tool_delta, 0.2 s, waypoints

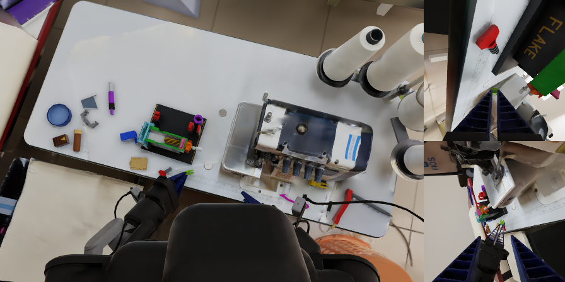R 94 1022 29, -57 41 72, 20 91 -36, 49. L -85 1113 98, 45 59 67, -19 -67 72, 10. Camera 1159, 0 98 18, 100 0 0

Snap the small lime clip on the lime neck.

R499500499500500500501 L498511496491496533490
